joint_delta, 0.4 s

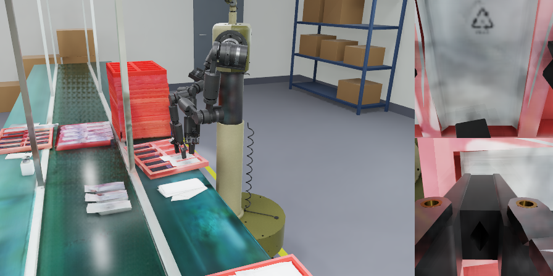R joints -61 103 19 -67 30 73 -55, 274 65 48, -1 28 -96, 84 52 15, 0. L joints -97 -103 149 -83 -7 96 -96, 331 100 33, -11 -8 -99, 57 -82 0, 77. Torso joints 264. Base. Camera -23 2013 849, 10 -93 -34, -99 -10 0

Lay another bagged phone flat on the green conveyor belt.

R488487490482491492508500 L500499500510501491502499 B500500500
